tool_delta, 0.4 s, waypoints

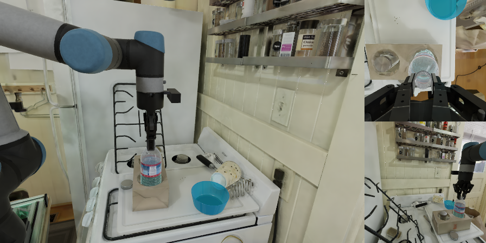R -83 244 541, 1 100 0, 21 0 -98, 25. Camera 513, 2 31 95, 100 -5 0

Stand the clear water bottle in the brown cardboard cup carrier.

R501500501500500499531
